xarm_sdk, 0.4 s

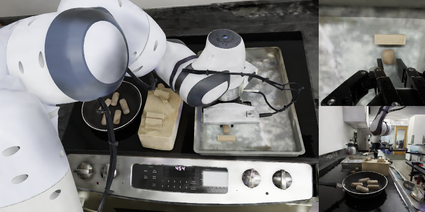R 524 -193 38, 1 0 -100, -6 100 -1, 28. Camera -4 -208 872, 56 22 -80, 14 -98 -17
arm.set_servo_cartesian([524.3, -192.9, 37.8, -179.7, 0.7, -176.8])
arm.set_gripper_position(265)

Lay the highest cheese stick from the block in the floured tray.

arm.set_servo_cartesian([541.3, -126.1, 130.9, -180.0, 0.0, -186.0])
arm.set_gripper_position(710)
